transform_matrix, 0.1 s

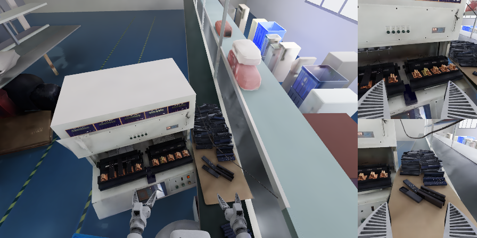R 352 -256 203, 90 7 -43, 7 -100 0, 111. L 339 266 259, 93 3 -35, 3 -100 -1, 119. Camera -41 20 1322, 69 4 -72, 4 -100 -2
right matrix: 0.433 0.071 0.899 0.352 0.028 -0.997 0.065 -0.256 0.901 -0.003 -0.434 0.203; gripper: 0.111
left matrix: 0.354 0.025 0.935 0.339 0.003 -1.000 0.026 0.266 0.935 -0.006 -0.354 0.259; gripper: 0.119

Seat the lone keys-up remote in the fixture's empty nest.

right matrix: 0.440 0.216 0.872 0.412 0.100 -0.976 0.191 -0.249 0.893 0.003 -0.451 0.171; gripper: 0.092
